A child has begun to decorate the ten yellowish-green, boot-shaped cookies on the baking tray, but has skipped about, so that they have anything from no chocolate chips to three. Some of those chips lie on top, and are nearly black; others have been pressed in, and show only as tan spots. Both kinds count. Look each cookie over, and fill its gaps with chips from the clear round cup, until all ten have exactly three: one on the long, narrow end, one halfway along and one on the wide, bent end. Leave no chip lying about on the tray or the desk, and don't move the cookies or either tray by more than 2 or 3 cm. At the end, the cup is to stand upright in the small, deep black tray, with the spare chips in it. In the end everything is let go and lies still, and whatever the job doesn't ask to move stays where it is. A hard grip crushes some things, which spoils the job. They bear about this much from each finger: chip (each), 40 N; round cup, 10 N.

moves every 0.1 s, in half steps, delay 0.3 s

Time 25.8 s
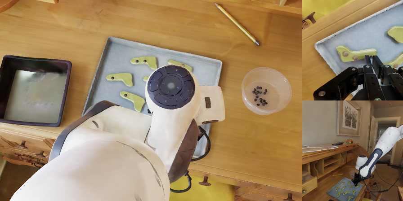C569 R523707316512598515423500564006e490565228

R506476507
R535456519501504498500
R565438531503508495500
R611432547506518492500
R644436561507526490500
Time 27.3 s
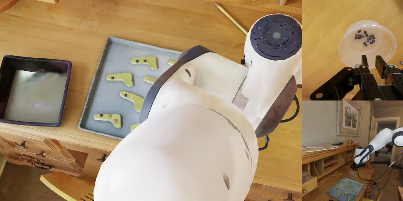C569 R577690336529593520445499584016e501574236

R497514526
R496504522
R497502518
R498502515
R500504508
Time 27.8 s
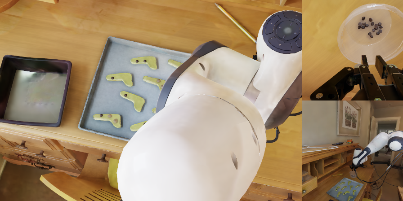C569 R580694339530593519446500584016e503581240

R503504503
R504504499
R505500496
R503498497
R503496497
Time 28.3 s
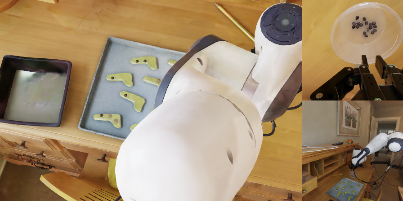C569 R580695341530594519447500585016e503582241

R501496498
R499496498
hold
hold
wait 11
R499512496
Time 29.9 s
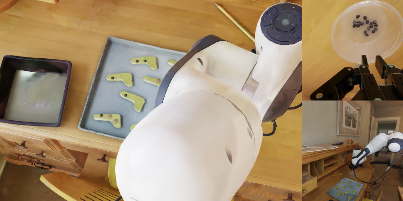C569 R580695341530593518447500585016e503583242

R499524496
R499548496
R498570499
R499576502
R500574508
R506560513506500498500
R508546514508500498500
R509530518508500500500
R507522519508500500500
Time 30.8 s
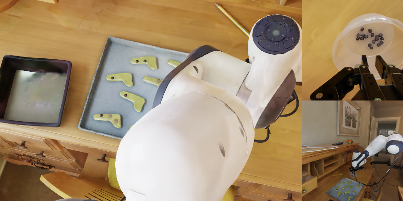C569 R579705338531594516447503585016e503586244

R507516519507500502500
R507514519507500502500
R507514519507500502500
R507514517506500500500
R506512515
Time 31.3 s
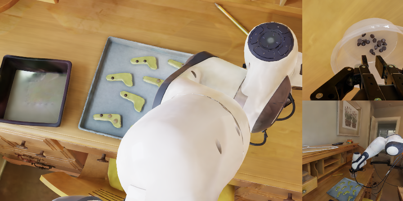C569 R579707338531594516447503585016e503588244

R505510511
R502508508
R502502506
hold
hold
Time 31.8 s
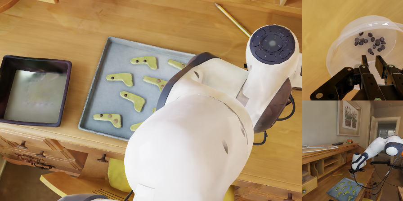C569 R580709340531593519447500585016e505589245

hold
R499498496
R501498496
R501498496
R499498496
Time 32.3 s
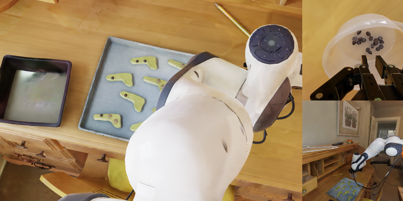C569 R580709341531593519447500585016e505590245

R499498496
R499498496
R499498496
R499498496
R499498496
R499498496
R499498496
R499498496
R499502496
R501506496
R499508496
R499510496
R499510498
R499512498
R497512497
R495512495
R495510497
R496510499
R496512499
R494514500
R494514502
R494512502
R495512504
R495510504
R495510504
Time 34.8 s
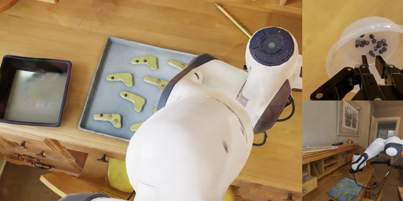C569 R580710340531593518447501585016e505590245

R497510503
R499506504
R501504504
hold
hold
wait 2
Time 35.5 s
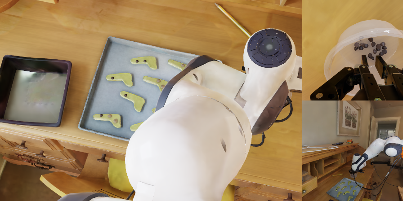C569 R579711340531593519447500585016e505591246

hold
R502502501
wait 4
R502502501500500500483
R502502501500500500483
R501502502500500500486
R501502502500500500494
R501484502500500500494
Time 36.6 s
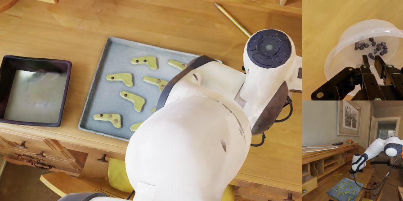C569 R579711340531593519447500585006e505591246

R501468502500500500494
R501432502
R500394500
R474382495
R445384489495502504494
R394420478491510511494
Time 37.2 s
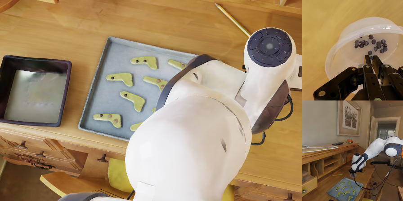C569 R580708342532593521447499585006e504589245

R356454469487522514494
R333486462486530516494
R324504461485536519494
R335516460487536518494
R350520462488534516494
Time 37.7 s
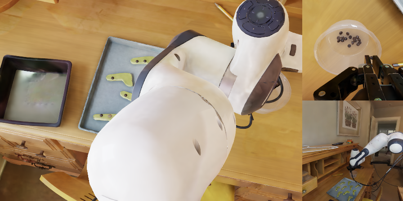C569 R559697345525595516453498588006e495582242

R394524464493526510494
R429532468493520506494
R467532472497514503494
R490530478497510503494
R501514483498508501494
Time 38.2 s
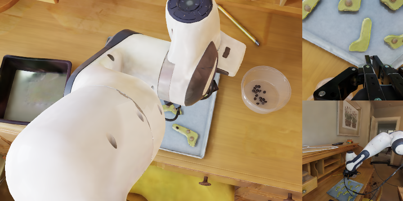C569 R535704342519598508464499593006e486582241

R503500489500508500494
R502490493502506501494
R501484496502506501494
R501484496502506501494
R501484496502506501494
